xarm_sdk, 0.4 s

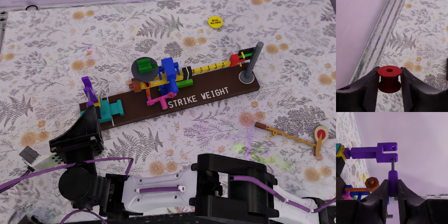R 253 177 189, 98 19 2, -2 -2 100, 14. L 199 439 294, 84 31 -43, 35 -94 0, 29. Camera -47 19 813, 42 -2 -91, -7 -100 -1
right.set_servo_cartesian([252.9, 176.9, 189.2, 88.8, -1.0, 101.0])
right.set_gripper_position(140)
left.set_servo_cartesian([199.0, 439.2, 294.2, 179.9, -64.2, 20.5])
left.set_gripper_position(285)

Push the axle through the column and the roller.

right.set_servo_cartesian([238.5, 172.5, 189.2, 89.5, 0.0, 100.9])
right.set_gripper_position(0)
left.set_servo_cartesian([199.0, 439.2, 294.2, 179.9, -64.3, 20.4])
left.set_gripper_position(0)
